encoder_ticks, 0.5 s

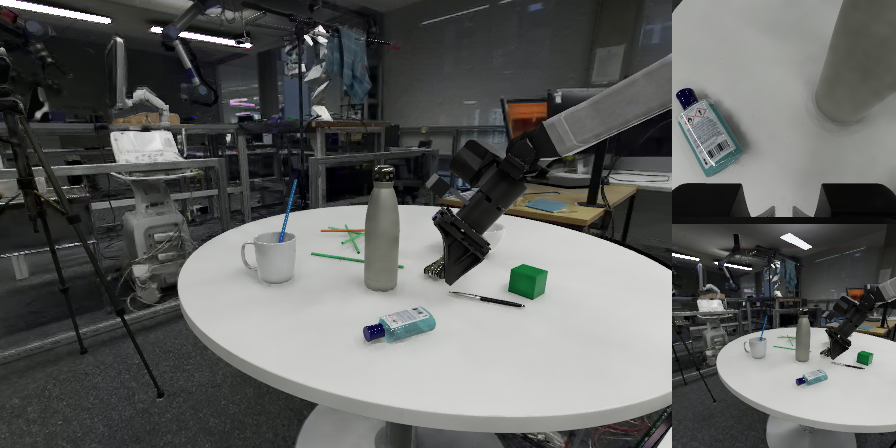R joints 11 119 88 -27 -23 -28, 465 135 63, 40 47 -79, 72 -69 -5, 15. Camera 95 621 315, 81 -53 -26, -54 -84 -1
2169,3406,3048,1742,1789,1731,15

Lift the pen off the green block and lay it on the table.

2101,3303,2953,1732,1869,1785,37
